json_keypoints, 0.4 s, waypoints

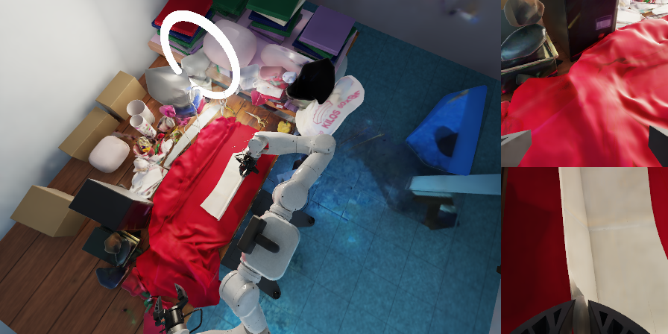R 261 -251 134, 6 61 -79, 99 -10 0, 9. L 259 411 272, 75 -30 -59, -37 -93 0, 90. Camera 88 -23 1310, 13 -24 -96, -87 -50 1
{"right": {"points": [253.8, -324.4, 228.5, 246.2, -249.9, 133.6, 275.4, -252.9, 133.5]}, "left": {"points": [169.8, 447.0, 343.6, 238.7, 360.0, 272.2, 279.8, 461.8, 272.3]}}

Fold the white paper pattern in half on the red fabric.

{"right": {"points": [280.0, -324.1, 229.7, 277.2, -250.3, 134.6, 297.3, -252.4, 134.5]}}
